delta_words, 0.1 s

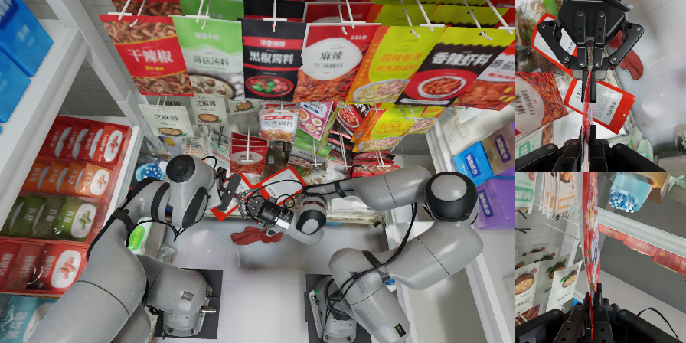R -77 886 354, -89 -24 38, -44 29 -85, 6. L -122 866 370, 14 95 26, -43 30 -85, 7. Camera 1277, 1 89 45, 100 -1 0

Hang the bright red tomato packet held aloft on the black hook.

R right 0 close 5 L right 0 close 7
